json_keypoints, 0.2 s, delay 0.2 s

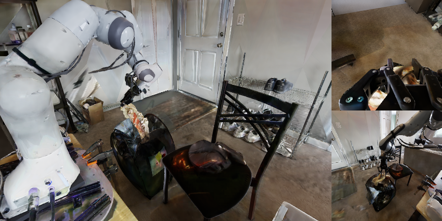R 485 366 18, -57 49 -66, 54 83 15, 40. Camera -16 -573 483, 61 64 -46, 71 -70 -2
{"arm": {"points": [552.8, 307.7, 97.4, 468.4, 341.0, 13.3, 500.8, 391.1, 22.1]}}

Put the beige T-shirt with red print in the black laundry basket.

{"arm": {"points": [552.6, 308.2, 94.2, 475.1, 352.0, 12.0, 493.0, 379.5, 16.5]}}
